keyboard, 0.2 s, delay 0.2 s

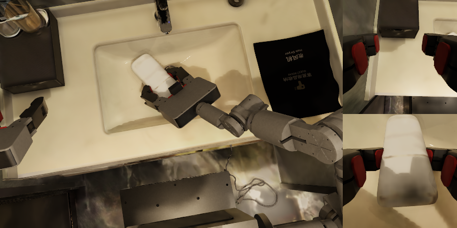R -55 1172 338, -48 73 48, 77 10 63, 56. L -429 885 179, -9 81 57, 99 0 16, 106. Camera 1536, 0 98 18, 100 0 0

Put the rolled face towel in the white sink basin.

R> f6 w1 x12
